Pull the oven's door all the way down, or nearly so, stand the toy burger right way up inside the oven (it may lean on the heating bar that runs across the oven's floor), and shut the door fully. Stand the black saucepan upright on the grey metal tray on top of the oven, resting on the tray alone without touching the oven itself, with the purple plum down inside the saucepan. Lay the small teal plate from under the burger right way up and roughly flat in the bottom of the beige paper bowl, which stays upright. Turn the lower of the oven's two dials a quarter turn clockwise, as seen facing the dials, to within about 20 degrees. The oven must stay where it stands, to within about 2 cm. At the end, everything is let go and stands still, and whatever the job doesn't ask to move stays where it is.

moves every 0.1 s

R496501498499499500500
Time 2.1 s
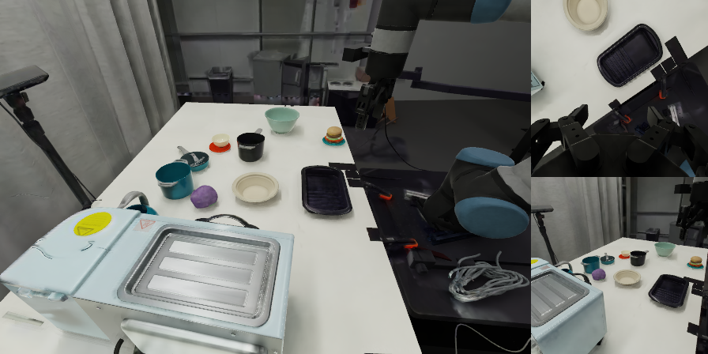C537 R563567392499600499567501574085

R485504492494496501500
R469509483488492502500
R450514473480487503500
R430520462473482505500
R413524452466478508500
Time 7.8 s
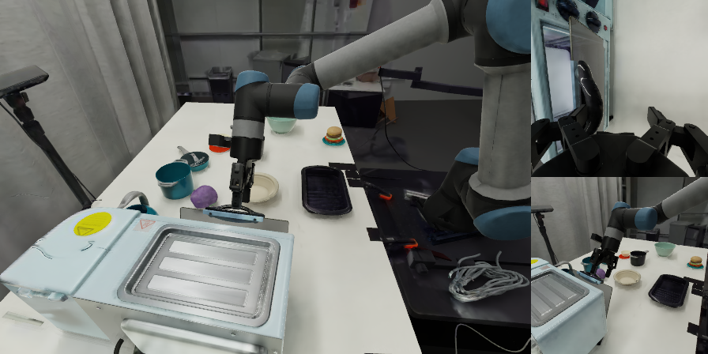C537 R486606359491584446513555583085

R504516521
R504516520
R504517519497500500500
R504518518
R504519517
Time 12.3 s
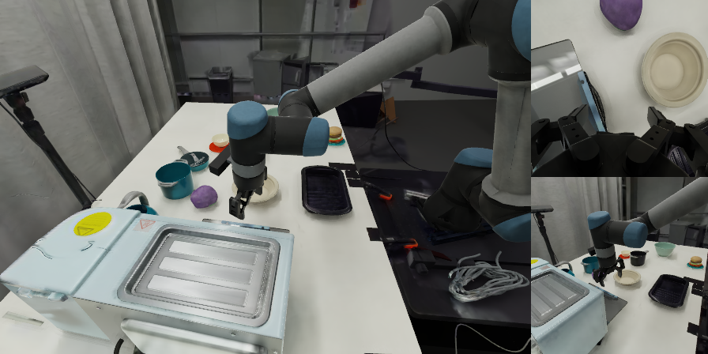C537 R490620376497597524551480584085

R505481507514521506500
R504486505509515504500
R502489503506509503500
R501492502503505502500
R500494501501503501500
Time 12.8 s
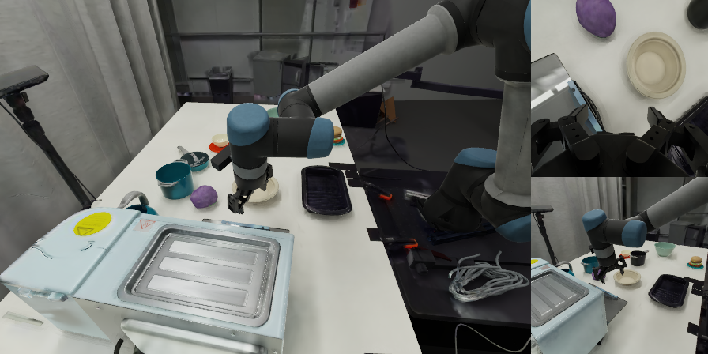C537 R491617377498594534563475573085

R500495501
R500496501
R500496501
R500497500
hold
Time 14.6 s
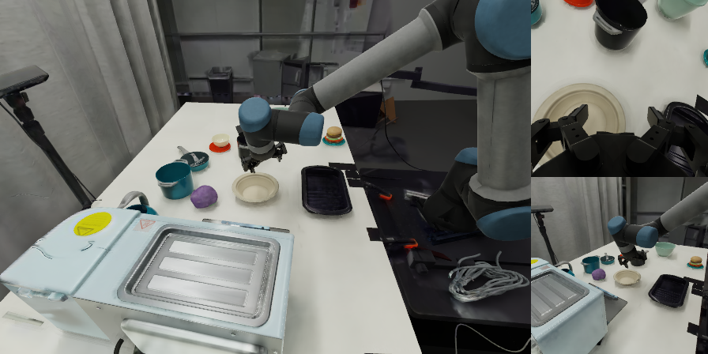C537 R501619423509585553591471531085

R582509637525544507500
R567507604520534505500
R596504625527543507500
R577503593521533505500
R604500605527540506500
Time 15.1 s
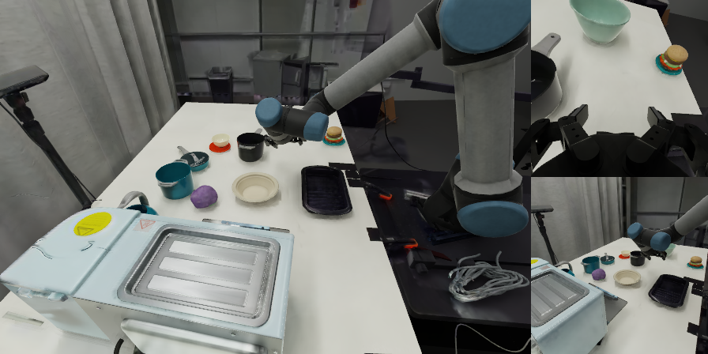C537 R525620462529570565596478481085

R582500577521530504500
R603497583526535504500
R613494578528536503500
R593495560522529502500
R590494551521527502500
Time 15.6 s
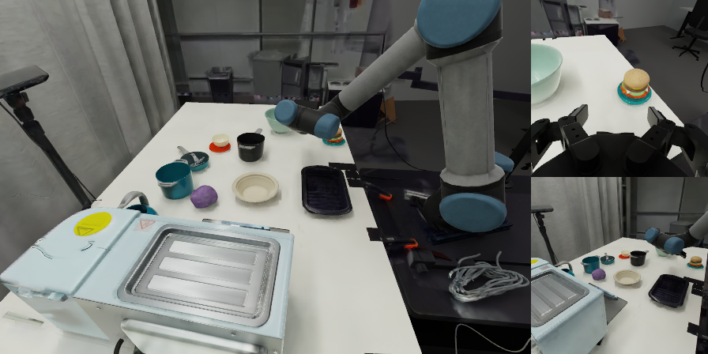C537 R554619487550555567583492445085

R571496536517520501500
R550498523512514500500
R532500513507509500500
R518501506504505499500
R509502502
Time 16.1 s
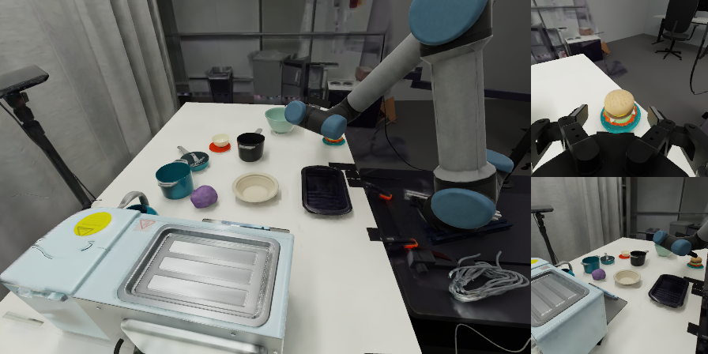C537 R568617494559548565574500433085

R505503500
R503503500
R502503499
R502503499
R501502499
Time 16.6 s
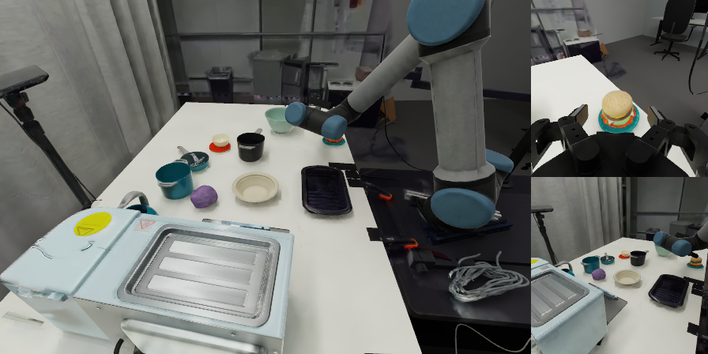C537 R569618494560547565574500432085

hold
hold
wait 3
R502503504
R505507507
R508511510
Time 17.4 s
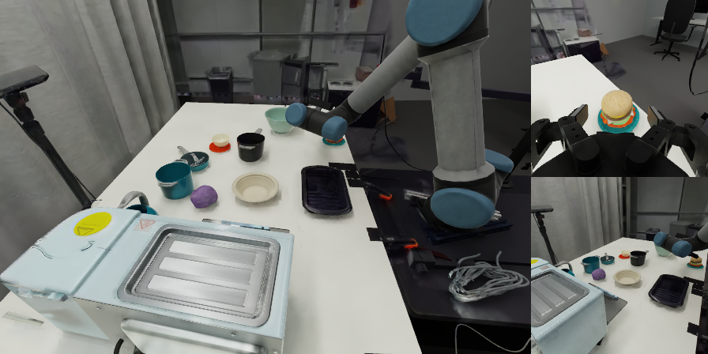C537 R569618495560547565574500433085

R510514512
R511516513
R512517514
R512517514
R511515513
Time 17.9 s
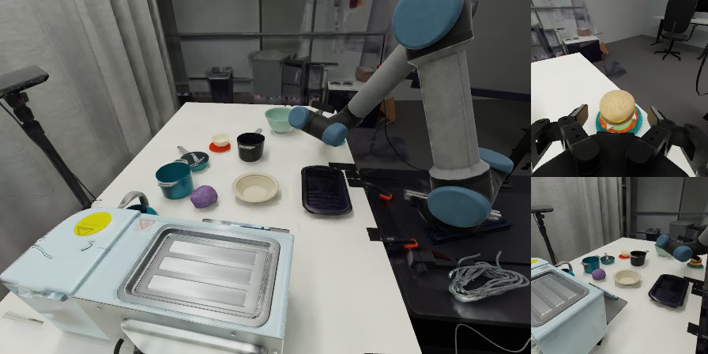C537 R572623499560547565574500433085

R512515513
R512514513
R513515514
R514515514
R514515515
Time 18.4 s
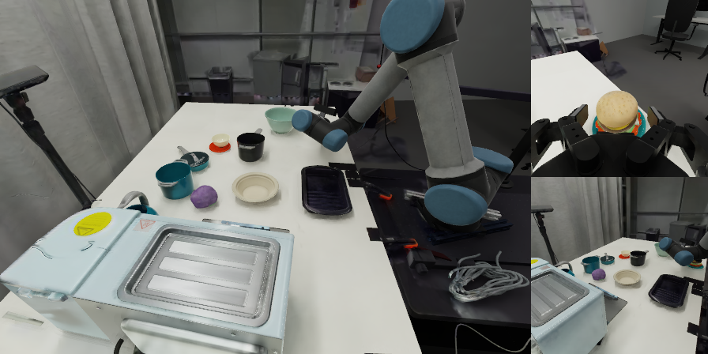C537 R576627502560547565574500433085

R513514514
R513513514
R512511513
R510509511
R507506507499500500460
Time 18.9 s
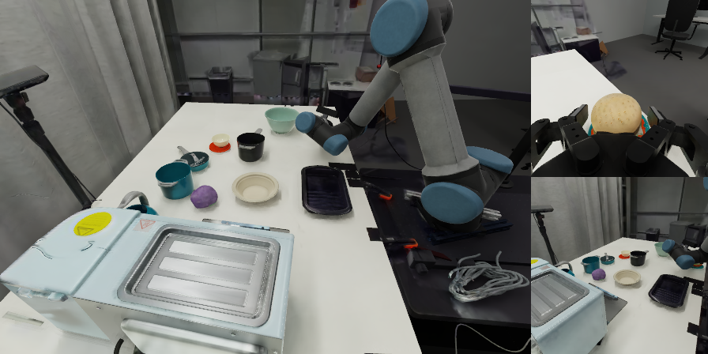C537 R579631507560547565574500433085

R505504504499500500460
R503502502500500500460
R502502501
R501501501500500500460
R501501500500500500460
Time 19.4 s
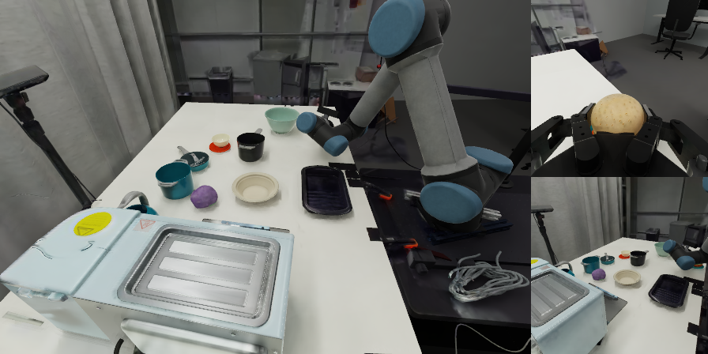C537 R580631508560547565574500433063

R501501500500500500460
R500501500500500500460
hold
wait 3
R500495500
R500489500
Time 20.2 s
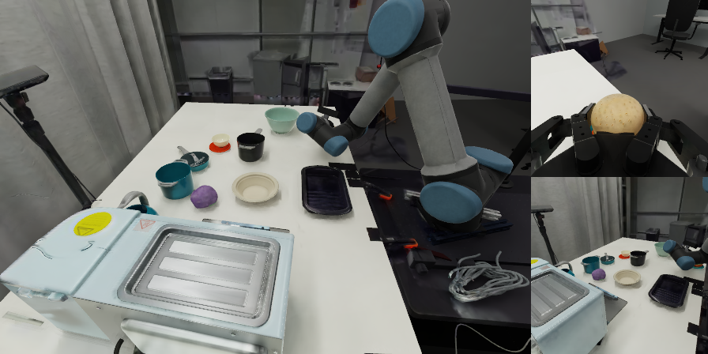C537 R580631508560547565574500433063

R500483500
R500478500
R499474500
R499473500
R499474500
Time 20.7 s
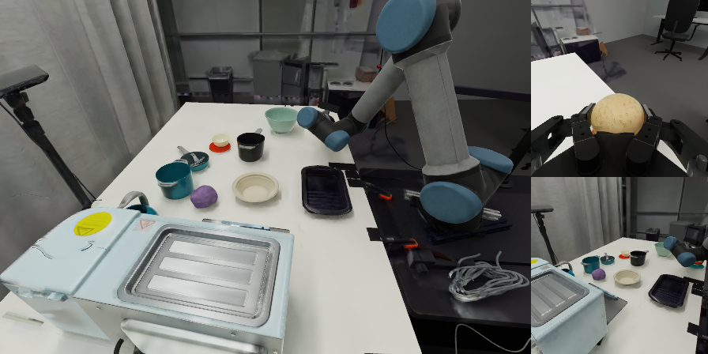C537 R581626508560547565574499433063

R499480500
R499485500
R499490500
R499493500
R499495500
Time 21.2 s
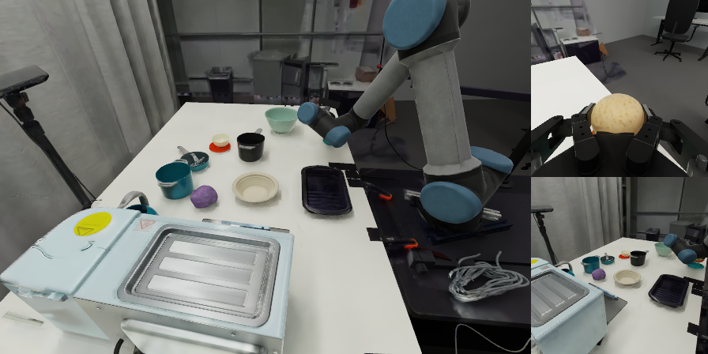C537 R581623508560547565574499433063

R499495500
R499496500
R499497500
hold
hold
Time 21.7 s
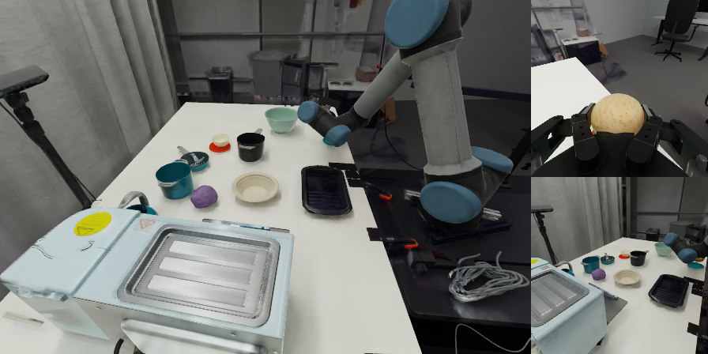C537 R581621508560547565574500433063

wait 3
R498501500499499500490
R493502500496497499490
R485503498491493498490
R475504496486489497490
R465504493480484496490
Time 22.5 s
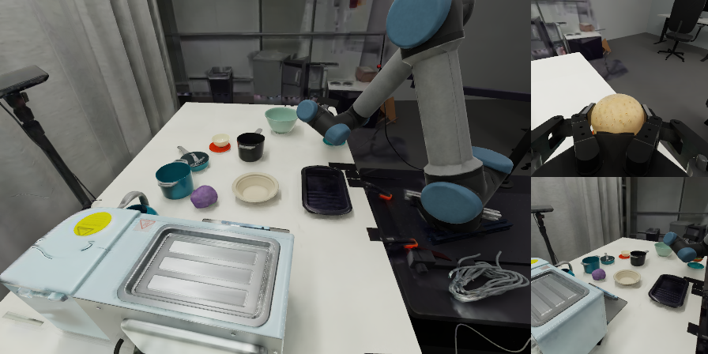C537 R578622507558549565576496435063

R454504489475479495490
R445504483470473494490
R437502477466468493490
R431500469463464492490
R426496460462459492490
